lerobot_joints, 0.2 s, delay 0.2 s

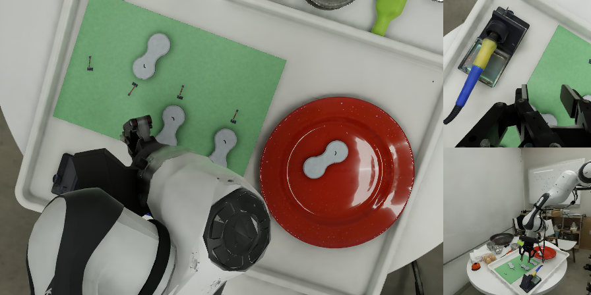R joints -3 39 8 -113 43 149 44, 603 111 107, 5 45 -89, 98 17 14, 44. Camera 725 -34 855, -15 2 -99, 2 -100 -3
{"j1.pos": -3.2, "j2.pos": 39.2, "j3.pos": 8.4, "j4.pos": -112.6, "j5.pos": 43.5, "j6.pos": 148.9, "j7.pos": 44.2, "grip.pos": 51}

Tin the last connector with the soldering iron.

{"j1.pos": -11.9, "j2.pos": 31.4, "j3.pos": 16.6, "j4.pos": -129.6, "j5.pos": 66.9, "j6.pos": 152.8, "j7.pos": 40.8, "grip.pos": 51}
